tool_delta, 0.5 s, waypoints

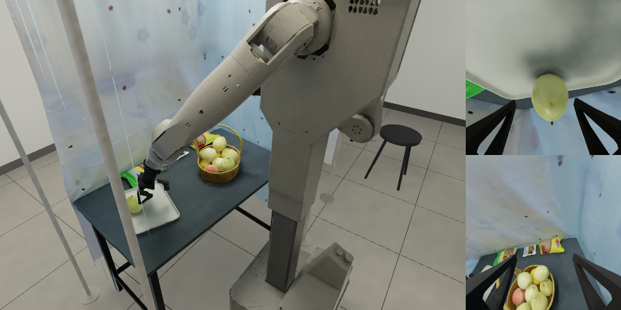R 50 596 1455, -74 34 57, 67 31 68, 89. L -416 926 1027, -43 89 -12, 21 -4 -98, 89. Base. Camera 1003, 0 56 83, 100 0 0

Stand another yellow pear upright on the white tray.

R500500500 L655462383538502553501 B500500500
